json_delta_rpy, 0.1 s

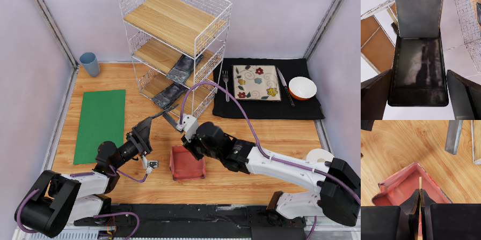R 213 6 153, 49 66 -57, 81 -58 3, 2. L 285 142 185, 67 -74 -3, 30 30 -90, 75. Camera -162 5 971, 51 2 -86, 1 -100 -2

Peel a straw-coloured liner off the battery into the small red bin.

{"right": {"position": {"x": -2.3, "y": 1.0, "z": -6.1}, "rotation": {"roll": -0.6, "pitch": 0.6, "yaw": 0.6}, "grip": 0.00}, "left": {"grip": 0.40}}
